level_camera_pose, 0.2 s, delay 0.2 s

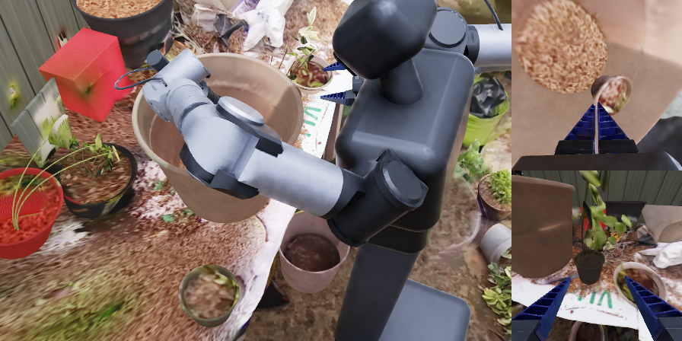R 184 1113 1129, -95 28 15, 14 -3 99, 103. L -47 1023 837, 38 90 22, 76 -44 48, 6. Camera 1269, 0 80 60, 100 1 0
R546778532405528515514497599103 L488756459538590522576456548006

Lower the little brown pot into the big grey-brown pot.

L488763460538590521578456546000
